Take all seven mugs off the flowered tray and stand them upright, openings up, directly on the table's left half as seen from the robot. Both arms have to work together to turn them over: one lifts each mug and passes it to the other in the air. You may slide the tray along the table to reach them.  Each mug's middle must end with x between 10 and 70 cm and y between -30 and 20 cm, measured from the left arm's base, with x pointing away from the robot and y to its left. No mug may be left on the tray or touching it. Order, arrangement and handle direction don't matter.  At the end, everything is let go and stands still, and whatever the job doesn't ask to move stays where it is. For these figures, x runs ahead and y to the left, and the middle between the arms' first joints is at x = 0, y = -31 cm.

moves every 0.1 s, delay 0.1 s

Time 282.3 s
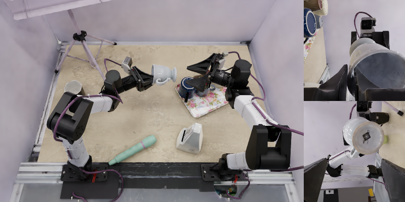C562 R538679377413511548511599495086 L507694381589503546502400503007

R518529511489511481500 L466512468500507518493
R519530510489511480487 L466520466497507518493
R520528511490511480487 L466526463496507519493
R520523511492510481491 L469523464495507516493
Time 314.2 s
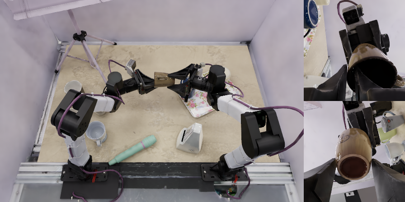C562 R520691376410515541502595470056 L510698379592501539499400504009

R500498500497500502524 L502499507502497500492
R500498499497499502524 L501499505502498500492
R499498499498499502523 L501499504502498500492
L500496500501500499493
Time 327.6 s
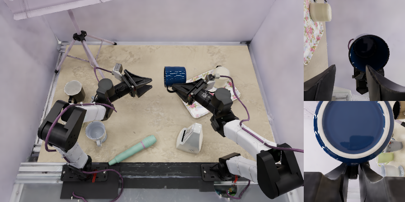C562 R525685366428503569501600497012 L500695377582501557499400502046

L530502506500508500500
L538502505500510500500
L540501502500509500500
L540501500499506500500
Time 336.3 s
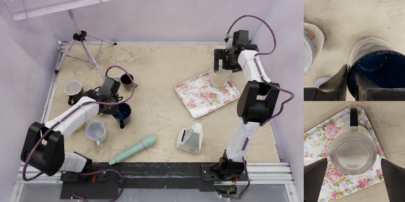C562 R593722412501589545600500499086 L457730357500591541600500499008

R499525498494500501500 L501506503499499501493
R499518499496500501500 L501505503
R499512499 L501505503
R499508500498500501460 L501504503501499500521
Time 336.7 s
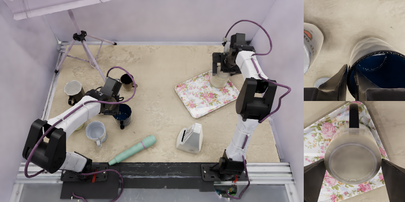C562 R593727412500591541600500499086 L457732357499591540600501499008

R499506500499500501460 L500504502501499500521
R499506500499500501460 L500504501500499500518
R499506500499500501460 L499505499
R499506500499500501460 L498505498
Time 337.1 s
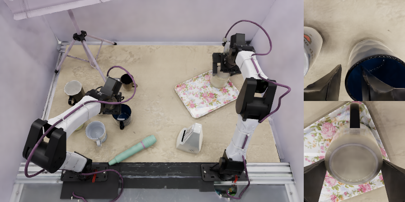C562 R593727412500591541600500499083 L458731358500591542600500499027

R499506500 L498506497
R499506500 L498505497
R493502491495499504490 L498498498
R487498481491499508490 L498490498
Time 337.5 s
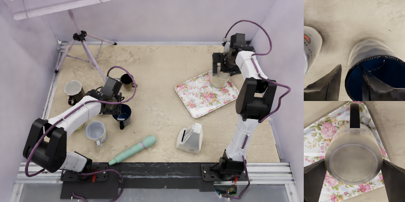C562 R593727412500591541600500499083 L458732358500591541600501499027

R483479487494499514490 L498472499
R479461494498500520490 L499456499
R472452495502501526490 L501449502501499495500
R468446498506502529490 L500453499501500489500
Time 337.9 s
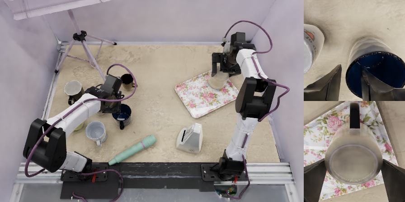C562 R588725410489593535599511501083 L458725359500591542600500499027

R463447494508503530490 L502469495499500482500
R457444490509503530490 L506479496497501477500
R464446493510502524490 L509485499498502481500
R461442489511502524490 L517485502499503478500
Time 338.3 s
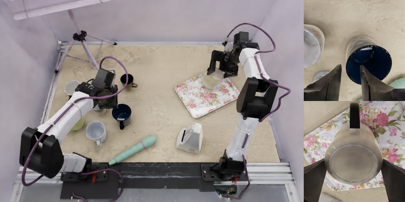C562 R581723406470589533594533496083 L458719359512590541599486503027

R457439490512502526490 L524483507500504475500
R463444492511501522490 L520484508501503479500
R458442491512501525490 L523482511502502476500
R453441492513500527490 L527482512502502474500
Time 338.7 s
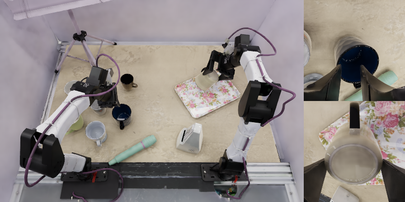C562 R574718403458584536588547493083 L462717360527588540595469502027

R459446492512500523490 L522484511502502478500
R455441491512499525490 L523485512501502476500
R452436493514499528490 L525486512500503474500
R448435488514500532490 L528484514500502470500
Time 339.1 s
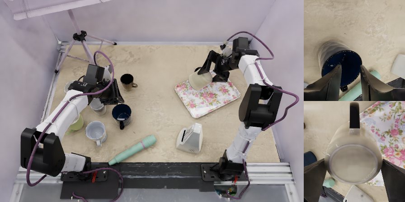C562 R565715399446575538579561491083 L467714364544580541587451502027

R457438491513499527490 L523486510500502476500
R455435492514498528490 L525482511501503474500
R467439498514497522490 L519483508502503481500
R462439492514498525490 L520482511502503477500
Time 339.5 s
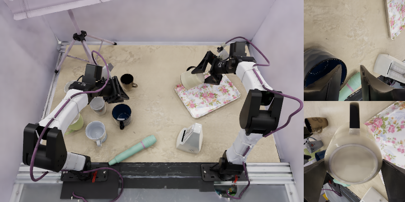C562 R555711396435564542566574490083 L473712367559570541576435503027

R457435487514497528490 L522481512502502474500
R463438488514497524490 L518483509502502478500
R471438492514495520490 L513484506502503484500
R470434493515495522490 L515480509503503482519
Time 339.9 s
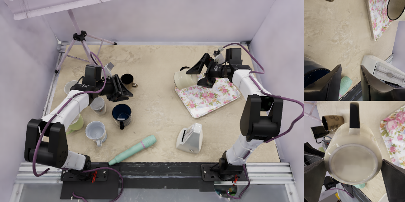C562 R547707393428553544555583489083 L477711370569560541564424505027

R464434486515496526490 L519478512503503477519
R466438483514496524490 L516482510502503479514
R460432479515494526490 L517482510502503477500
R472432487517494521490 L512480508503503482500
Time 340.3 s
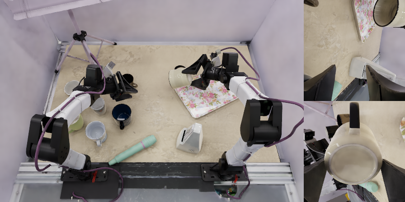C562 R540704391422542547542590488083 L482710372577549541552415506046

R470432483517495523490 L515477510504503479500
R476436484516494520490 L512479507504503482500
R471437477516494523490 L514479508504503479500
R469436474517493524490 L515478507504503478500
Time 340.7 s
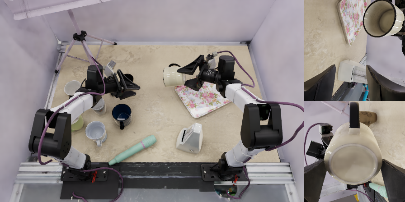C562 R533700388418529549528595490083 L485708375583537542538408507046

R471438473517493523490 L515477507505504479500
R475443474515493520490 L514477505505504480500
R481448479515494517490 L511475504506504481500
R487454481513494515490 L511477501506505483500
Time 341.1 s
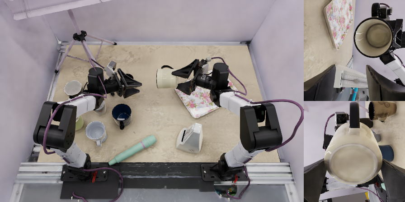C562 R525698383413517547514599490083 L488706379587523544521403508046

R489459482512495513490 L509479499506505485500
R490462484512495511490 L508481497506505488500
R491467486511495509490 L506482496506505490500
R493470488510496508490 L505485495505504492500
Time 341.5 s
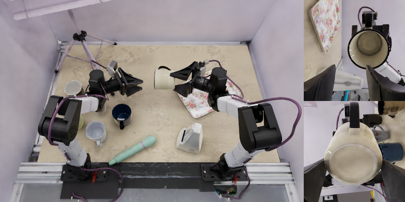C562 R523696380412511546507599491083 L490704381589512544510401507046

R494474489509496507490 L505487495505504493500
R494478490508496507490 L505490495504504494500
R494478491508496506490 L504492495504504495500
R495476492508497505490 L503493495503504497500
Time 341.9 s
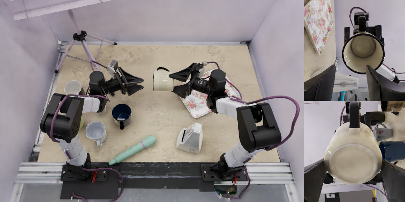C562 R522697378411509545505599490083 L491702381589507544505400506046

R497473493509497505490 L502493494503504498500
R498471494510497505490 L502494494503504499500
R498471494510497505490 L502494494503504499500
R498472494510497505490 L502495495503503499500
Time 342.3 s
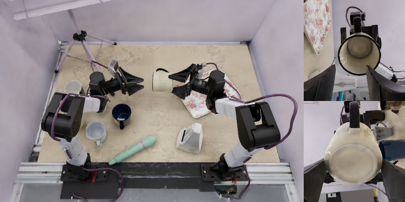C562 R521697378411509544504599489083 L491701381590505543503400505046

R498473494510498504490 L501497496502502500500
R498476495509498503490 L501498498
R499480495508499502490
R500485497506499502490
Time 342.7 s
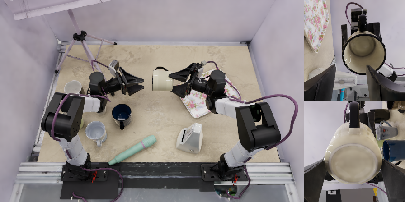C562 R520693377410504543501600494083 L491701380591503541502400503046

R501491499504500501490
R501498502
R501502503
R501503503
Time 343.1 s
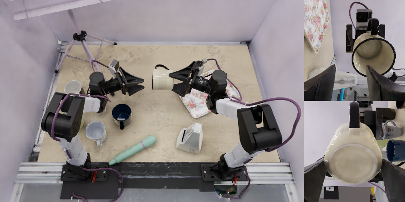C562 R520690376409500542500600499083 L491701380591503541502400503046

R501503503
R501503503
R501503503
R501503503
R500502503
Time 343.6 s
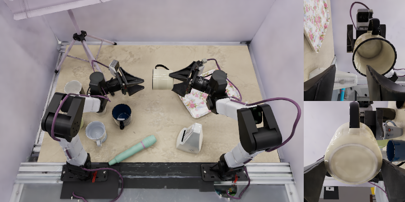C562 R520690376409500542500600499083 L491701380591504541503400503046

R500502502 L499498501
R500502502 L499498501
R500502502 L500498501
R500502502
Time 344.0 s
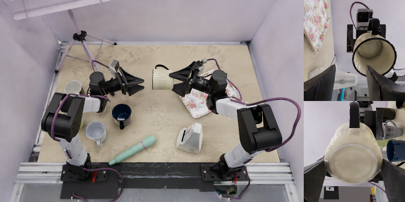C562 R520690376409501542500600499083 L491701379591504541503400503046

R500502502
R500501502
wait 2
L507499500
L515498500
L525498500
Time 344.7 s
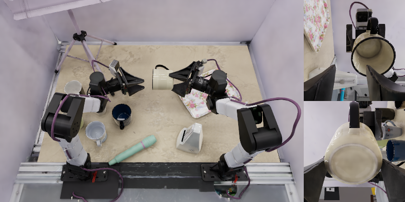C562 R520690376409501542500600498083 L493701379591504541503400503046

L531497501
L532497504
L531498508
L527502509
